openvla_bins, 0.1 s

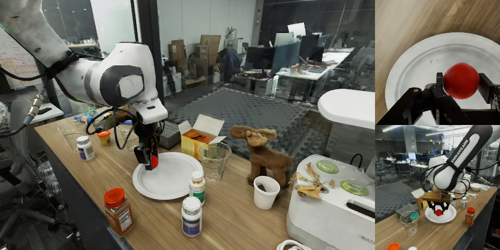R -112 116 602, 4 89 45, 20 -45 87, 44. Camera 423, -2 -89 -45

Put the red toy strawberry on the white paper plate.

128 128 128 128 128 128 13
